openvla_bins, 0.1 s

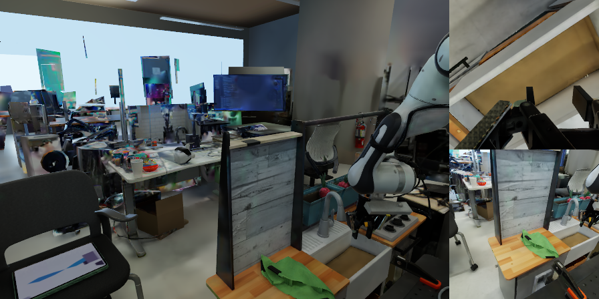R 504 317 928, -2 96 30, -100 -1 -5, 44. Camera 636, 0 -97 -25

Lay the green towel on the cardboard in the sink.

118 130 123 126 117 124 163
